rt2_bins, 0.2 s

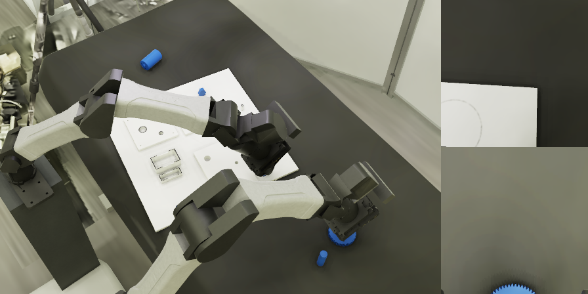R 496 -349 28, 57 -12 -81, -20 -98 1, 29. L 461 -121 37, 61 -11 -79, -16 -99 1, 27. Camera -62 -598 1098, 37 45 -81, 78 -63 0

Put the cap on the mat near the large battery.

0 128 128 128 128 128 128 255 128 128 128 128 128 128 255
